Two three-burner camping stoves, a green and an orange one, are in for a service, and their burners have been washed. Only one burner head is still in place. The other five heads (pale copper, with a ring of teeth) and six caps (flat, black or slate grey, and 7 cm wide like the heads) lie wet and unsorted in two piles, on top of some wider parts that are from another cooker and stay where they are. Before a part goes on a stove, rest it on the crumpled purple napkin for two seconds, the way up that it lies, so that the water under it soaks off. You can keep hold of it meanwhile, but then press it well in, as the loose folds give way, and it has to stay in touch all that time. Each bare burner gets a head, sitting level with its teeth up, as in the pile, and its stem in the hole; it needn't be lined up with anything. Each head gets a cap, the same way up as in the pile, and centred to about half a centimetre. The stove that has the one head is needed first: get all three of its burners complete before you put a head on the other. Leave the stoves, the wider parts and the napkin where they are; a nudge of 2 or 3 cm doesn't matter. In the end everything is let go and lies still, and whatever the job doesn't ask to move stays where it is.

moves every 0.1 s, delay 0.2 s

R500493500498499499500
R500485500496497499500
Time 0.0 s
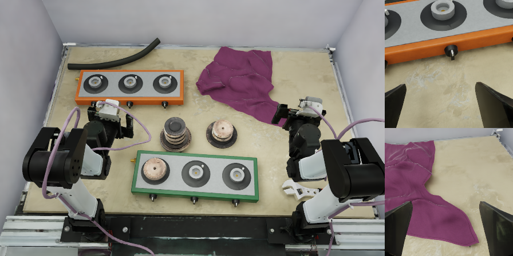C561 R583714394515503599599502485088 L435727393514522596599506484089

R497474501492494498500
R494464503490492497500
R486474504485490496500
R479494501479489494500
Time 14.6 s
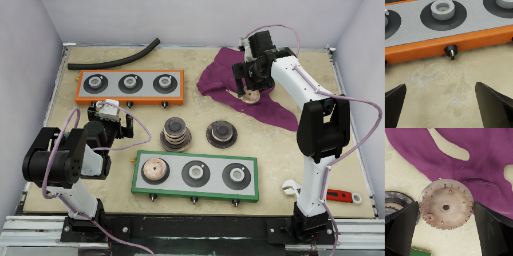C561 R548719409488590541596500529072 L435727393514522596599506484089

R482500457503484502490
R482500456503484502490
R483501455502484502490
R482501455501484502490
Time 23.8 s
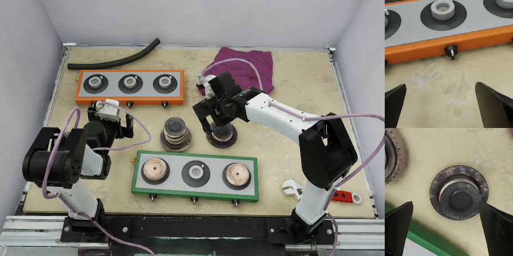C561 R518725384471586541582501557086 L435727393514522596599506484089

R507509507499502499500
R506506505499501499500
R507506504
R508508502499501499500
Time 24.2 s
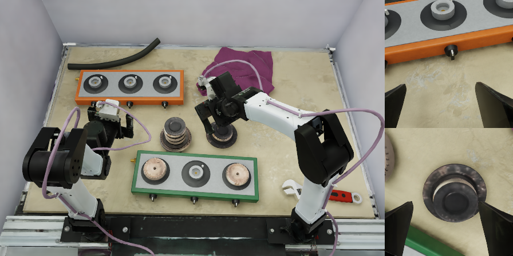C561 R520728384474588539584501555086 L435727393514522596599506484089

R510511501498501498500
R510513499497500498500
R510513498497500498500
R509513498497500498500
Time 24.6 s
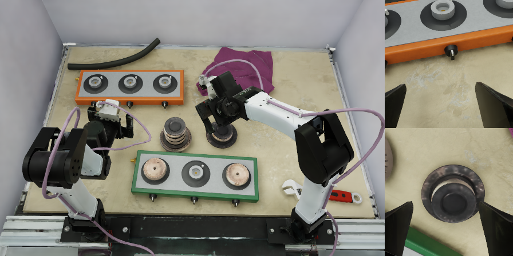C561 R520728385474588540584501554086 L435727393514522596599506484089

R508512498497500498500
R507511498
R507510498
R507509498
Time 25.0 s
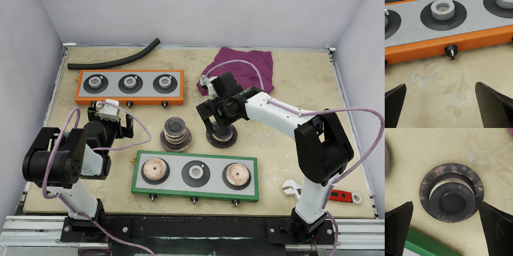C561 R521729385474588539584501554086 L435727393514522596599506484089

R506508499
R504506499
R501503499
hold
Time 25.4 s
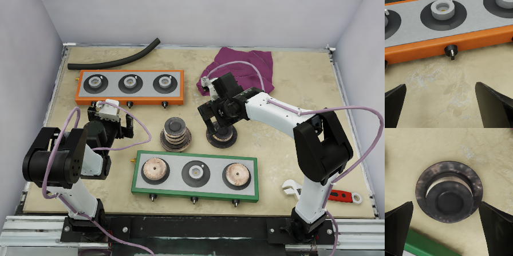C561 R522731385476589538585500553086 L435727393514522596599506484089

hold
hold
hold
R501501499
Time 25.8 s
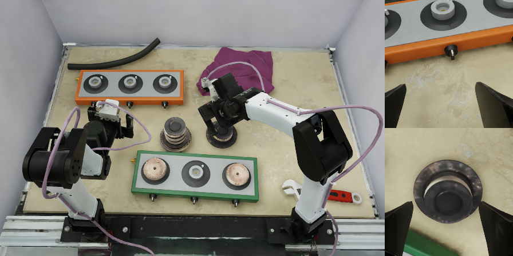C561 R523732384476590537584500554086 L435727393514522596599506484089

R503504499
R503504499
R503505500
R502504502
R501502503
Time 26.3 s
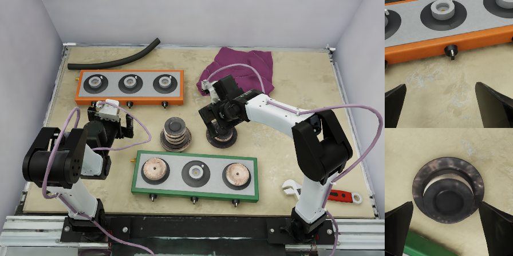C561 R523734383476590536584500554086 L435727393514522596599506484089

R501501503
R500499503
R500499502
hold
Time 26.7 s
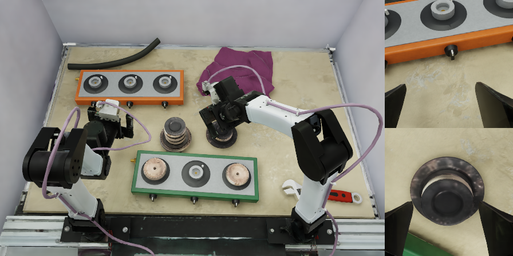C561 R524735384476590537584500554086 L435727393514522596599506484089

hold
hold
R501499501501500500469
R501500501501500500469
R500499501500500500478
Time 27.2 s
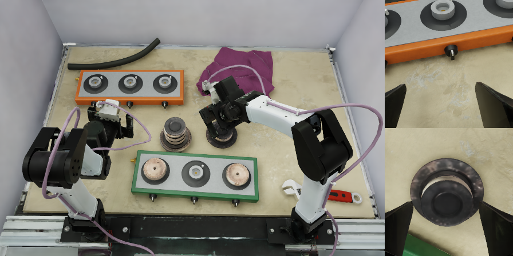C561 R524735384476590537584500554082 L435727393514522596599506484089

R500499500500500500488
R500499500500500500488
R500499500500500500488
R500492500
R500485500
R503472504
R505460508500501500490
R510460522501504501490
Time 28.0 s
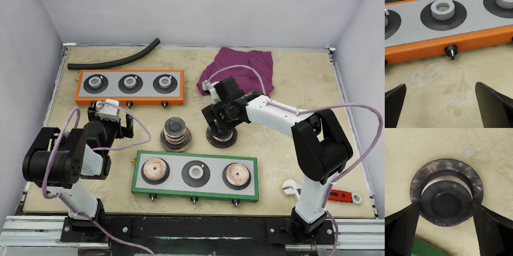C561 R524735384476590537584500554069 L435727393514522596599506484089

R514466533503506501490
R519479537502507501490
R521491537500508500490
R520499536498508499490
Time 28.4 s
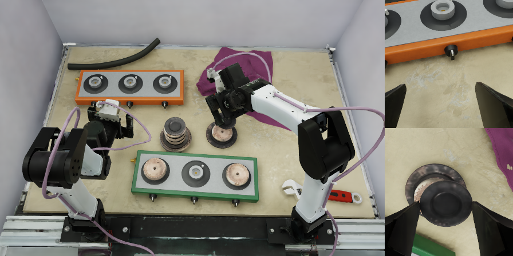C561 R527726391477589540587500550069 L435727393514522596599506484089

R519500536498508499490
R518496538499508500490
R518494539500509500490
R518493540500509500490
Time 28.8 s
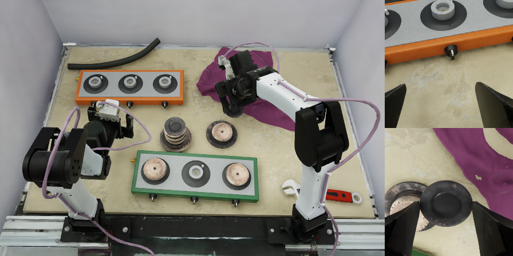C561 R535727402482590540591500541069 L435727393514522596599506484089

R519495539500509500490
R519496538500509500490
R520497536500509500490
R516501536503508501490
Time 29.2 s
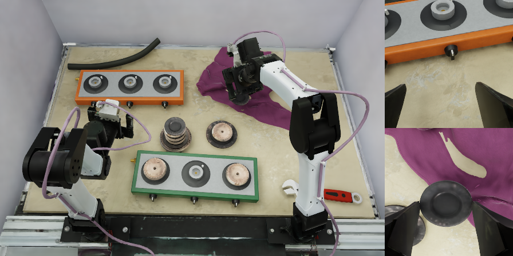C561 R542727415485589543594500533069 L435727393514522596599506484089

R511505535505506502490
R505504525505504502490
R499508518505503502490
R496507513506502502490
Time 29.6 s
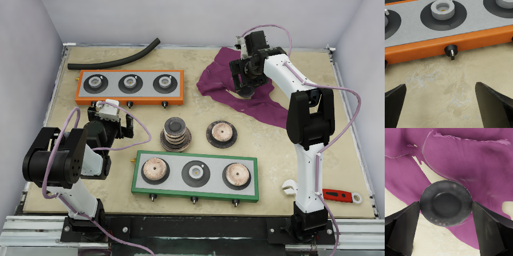C561 R548730425488589544596500526069 L435727393514522596599506484089

R494506511506501502490
R496510504502501501490
R497509500
R497508500500501500490
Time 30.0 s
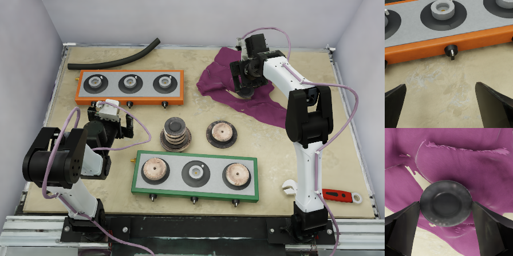C561 R548734427488588546597500526069 L435727393514522596599506484089

R497508499
R497507498499501500490
R497509497
R498511495498501500490
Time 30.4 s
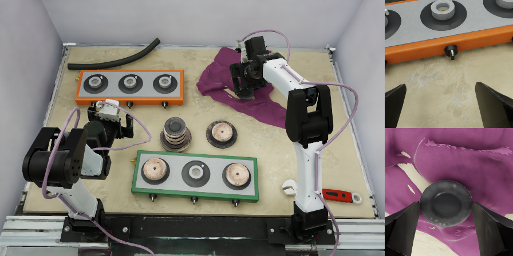C561 R548736427488588546597500526069 L435727393514522596599506484089

R498513494497501499490
R498512493496501499490
R498511493496501499490
R498511493496501499490
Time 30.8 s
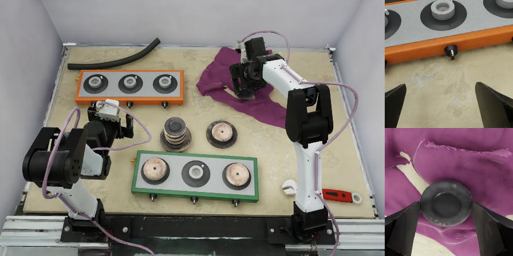C561 R548737427488588546597500526069 L435727393514522596599506484089

R498511493496501499490
R498511492496501499490
R499511493496501500490
R500510493496501500490
R500510493496502500490
R500510493496501500490
R500510493496501500490
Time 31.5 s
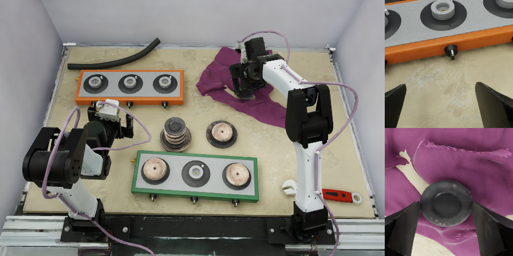C561 R548737427488588546597500525069 L435727393514522596599506484089

R500509494496501499490
R501509494496501499490
R501509494497500499490
R500509494496500499490
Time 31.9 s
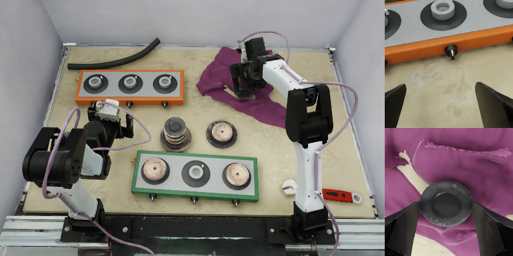C561 R548737427488588547597500524069 L435727393514522596599506484089

R500509494496500499490
R500509494496500499490
R500509494496500499490
R500509494496500499490
R500509494496499499490
R500509494496499499490
R500509494496499499490
R500509494496499499490
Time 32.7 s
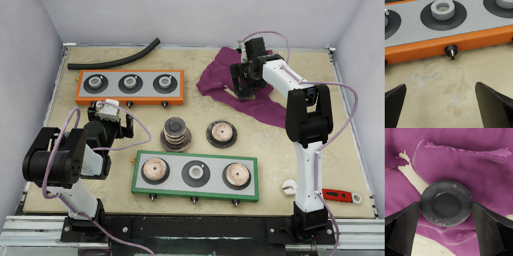C561 R548737427489588547597500524069 L435727393514522596599506484089

R500509494496499499490
R500509494497499499490
R501509494497500499490
R500509494496500499490
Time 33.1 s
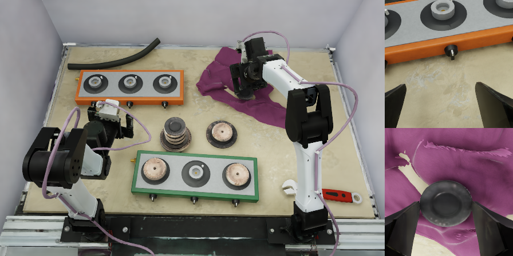C561 R548737427489588547597500524069 L435727393514522596599506484089

R500509494497500499490
R500509494497499499490
R500509494496499499490
R500509494496499499490
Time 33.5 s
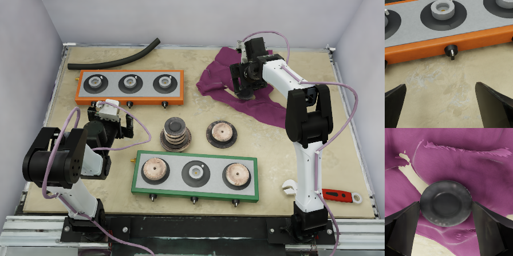C561 R548737427489588547597500524069 L435727393514522596599506484089

R500509494496499499490
R500509494497499499490
R501509494497499499490
R501509494497499499490
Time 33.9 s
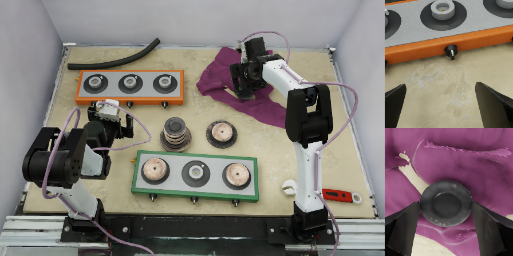C561 R548737427489588547597500523069 L435727393514522596599506484089

R501509494496499499490
R501494494496499499490
R500480494496499499490
R501466494497499499490
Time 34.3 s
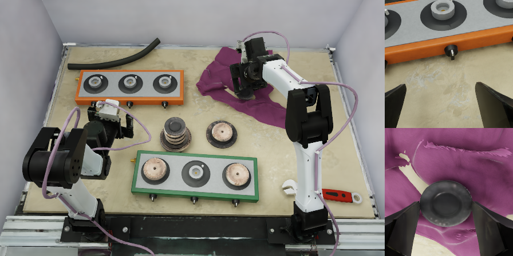C561 R548737427489588547597500523069 L435727393514522596599506484089

R501452493
R500455496
R498458503504499501490
R497463509507499501490
